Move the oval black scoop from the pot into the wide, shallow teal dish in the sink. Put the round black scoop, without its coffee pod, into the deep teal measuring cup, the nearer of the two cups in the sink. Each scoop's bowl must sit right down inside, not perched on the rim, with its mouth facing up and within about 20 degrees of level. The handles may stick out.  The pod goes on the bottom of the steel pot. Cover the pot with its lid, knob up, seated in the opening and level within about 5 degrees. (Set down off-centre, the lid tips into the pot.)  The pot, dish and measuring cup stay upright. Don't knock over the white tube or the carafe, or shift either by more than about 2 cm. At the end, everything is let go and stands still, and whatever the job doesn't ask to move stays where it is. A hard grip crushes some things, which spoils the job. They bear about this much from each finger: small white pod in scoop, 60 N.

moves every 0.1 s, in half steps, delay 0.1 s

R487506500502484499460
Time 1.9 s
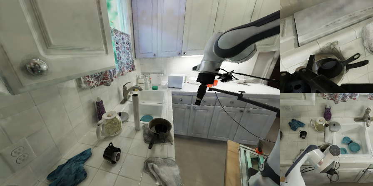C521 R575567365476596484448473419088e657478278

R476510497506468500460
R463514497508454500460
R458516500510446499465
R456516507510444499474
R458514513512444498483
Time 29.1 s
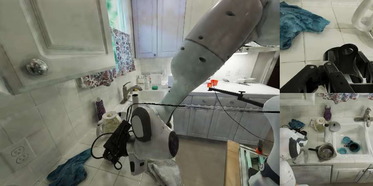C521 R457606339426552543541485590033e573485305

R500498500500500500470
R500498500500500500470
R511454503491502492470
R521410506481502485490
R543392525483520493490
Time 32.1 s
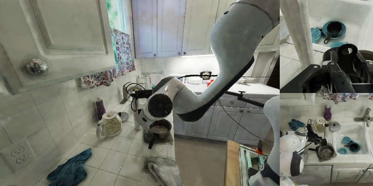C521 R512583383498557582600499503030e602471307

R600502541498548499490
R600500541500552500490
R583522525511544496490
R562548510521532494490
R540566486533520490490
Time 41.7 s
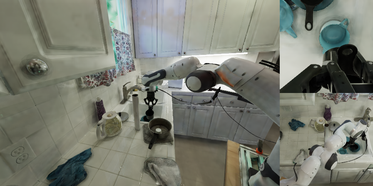C521 R521621457496598482596499473030e580529366

hold
R501528498
R501558498500502500490
R500582500
R498600507504504501490
R493610511
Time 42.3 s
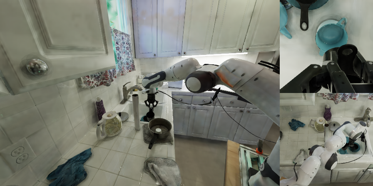C521 R522628455497598481596497472030e580530366

R491594511
R487582512
R486572515505502503490
R484564517506502505490
R483562520506502505490
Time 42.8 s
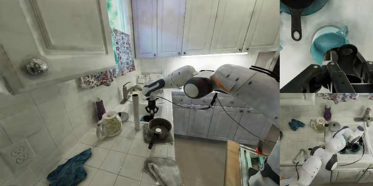C521 R524644453499598480596496472030e579537367

R484546522506504505490
R484542522506504505490
R484540524506504505490
R484538524506504505490
R486532521506504505490
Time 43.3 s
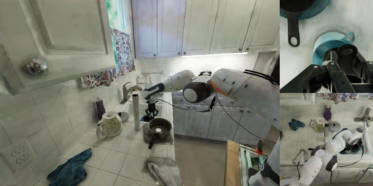C521 R523651453499598480596495472030e579543367

R486530521506504505490
R487528521506504505490
R487528521506506505490
R487530521506506505490
R487532521506506506490
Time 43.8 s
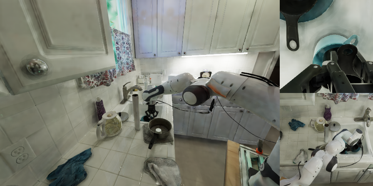C521 R523654453499598481596495472030e579547368

R487528521506506506490
R487522521504504505490
R489514520504504505490
R489510520504504505490e508530506
R493510517504506505490
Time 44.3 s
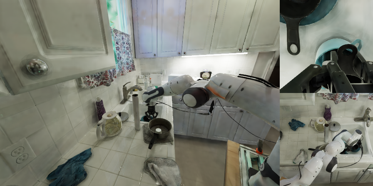C521 R523657454499598482596496472030e579550368

R494508514504506505490
R494508514502504506490
R491506513e506518505
R492502509
R493500504
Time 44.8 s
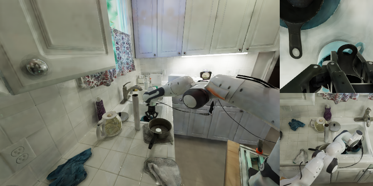C521 R522658455497598482595498470030e580552368

R494498500
R496498499
hold
hold
hold
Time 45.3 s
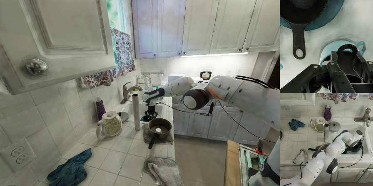C521 R521658456495598483595499470030e580553368

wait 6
R503500497501500498514
R503498497501500498514
R504498499501500498514
R504496501501500498508
R502448501
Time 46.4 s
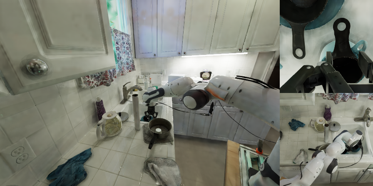C521 R521658456496598483595499470044e580552368

R500400500
R494378494494512506500
R489370485486522510500
R487386471478532517500
R482406462472540523500
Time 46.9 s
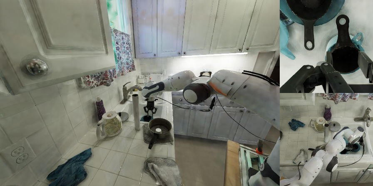C521 R519644458493598484593501465044e580544368

R472420456469542528500
R465422452468544531500
R446418445468544531500
R430410442469544530500
R420414445471544530500
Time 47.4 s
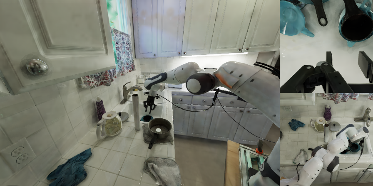C521 R512630454472593475580508440044e583533368

R420420451471544530500
R418436458473544529500
R417448462475544528500
R437462471482534522500
R434466474485530519500
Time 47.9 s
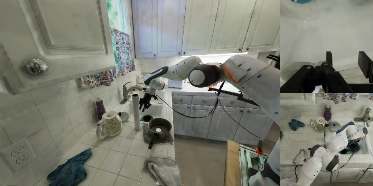C521 R496619447451582472560508420044e584525367

R428466476485528519500
R416462478485528519500
R432468481488522516500
R428472484488524516500
R420476485488526516500
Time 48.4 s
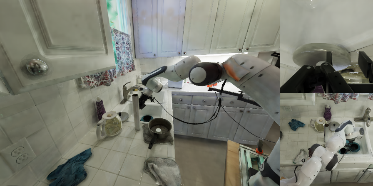C521 R482616443439574474545506411044e582524365

R414478486487528519500
R432484489490522514500
R439488491491520513500
R445492498491518513500
R448492501491518513500
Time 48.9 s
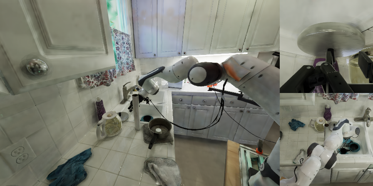C521 R469613439430568478533503406044e579524363

R454494501493516511500
R459494504495514510500
R462494507497512509500
R465492509497510509500
R467492510497510509500
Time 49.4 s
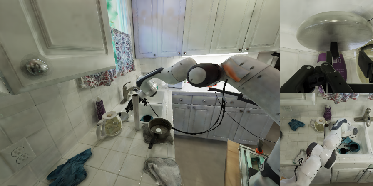C521 R463613438426565480526500403044e578525363

R467492510497510509500
R466492511499510509500
R472492511498508507500
R476492511500506506500
R481492514500504506500
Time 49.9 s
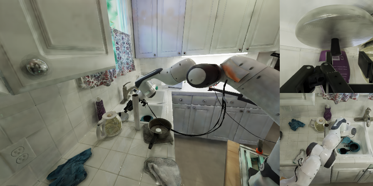C521 R460613437424563482523499403044e577526362

R486492515500504506500
R486494515500504506500
R488494514500504506500
R489496512
R492498509
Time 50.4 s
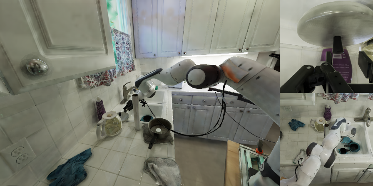C521 R459612438423562483521499402044e576527362

R495498504
hold
hold
hold
hold
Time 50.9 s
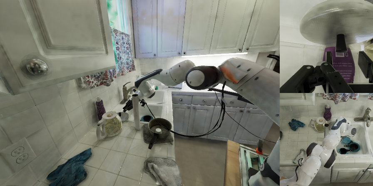C521 R458612439422561483520499402044e576529363

hold
R482514495
R466526492
R457536488
R462532491
R465530494
R468524499
R471520501
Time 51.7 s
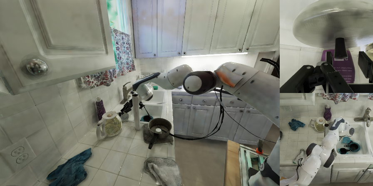C521 R452616436422560483521500402044e573534362

R475520501
R482516501
R485516500
R485516500
R485518500
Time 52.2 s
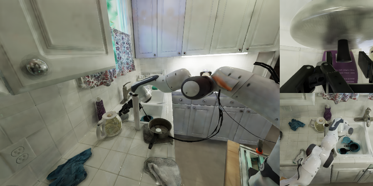C521 R448618436421559483521500402044e571540361

R485518498502498493500
R489518497502498493500
R493514498502498493500
R498512499500498494500
R500510500500498494500
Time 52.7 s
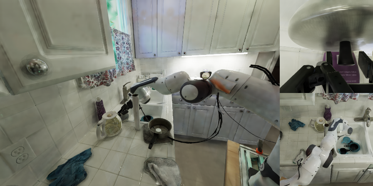C521 R446620436420558483520500402044e570544361

R502508499500498494500
R501506498500498494500
R501506496
R502502493
R503502495
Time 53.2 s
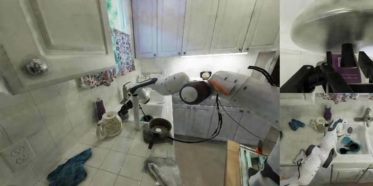C521 R445621436422560484520500402044e569545361

R503500497
R504500499
hold
hold
hold
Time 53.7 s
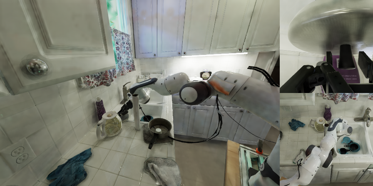C521 R446621436422561483521500402044e569545360

R502498499500500500460
R502498499500500500460
R502498499500500500460
R502496499500500500469
R502496499500500500476
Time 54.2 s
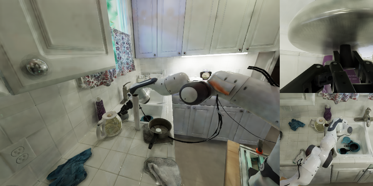C521 R446621436422561483521500402023e569545361

R502496499500500500476
R519464509500500500476
R537430518
R563420516500496500490
R583418506499494498490
R588432494499492498490
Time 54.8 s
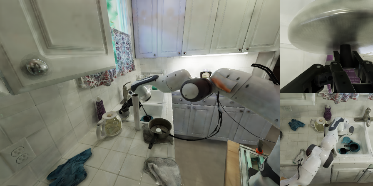C521 R449615440422561484520500402023e572540362

R596450479501490498490
R599462468502490499490
R591468462501490502490
R592466457501490502490
R593464457501490504490
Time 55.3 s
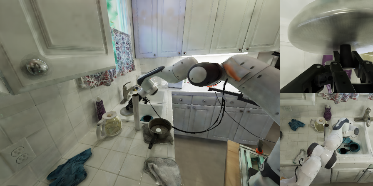C521 R466609441425563481524500403023e580524363

R588462459501490504490
R590458458501490504490
R592454457501490504490
R584454460502492506490
R585452455502492506490
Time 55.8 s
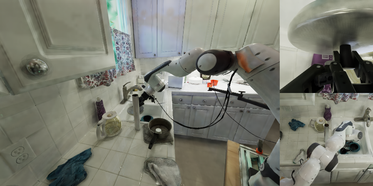C521 R481606438427564478529499404023e588512363

R586452453502490506490
R580454453502490506490
R580456446504490505490
R582458439503490503490
R575460437503490503490
